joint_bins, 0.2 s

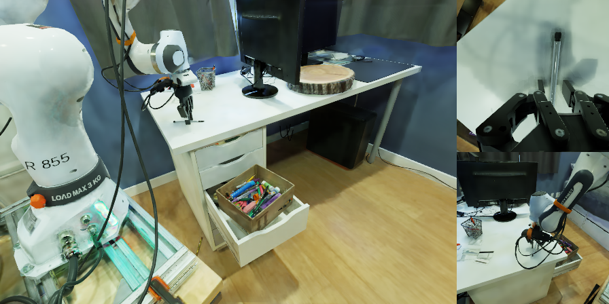R joints 33 30 -5 -126 4 155 82, 481 252 13, -1 -2 -100, 83 56 -2, 33. Camera -33 -487 432, 58 59 -57, 66 -74 -9

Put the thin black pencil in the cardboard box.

128 128 128 127 129 129 127 1
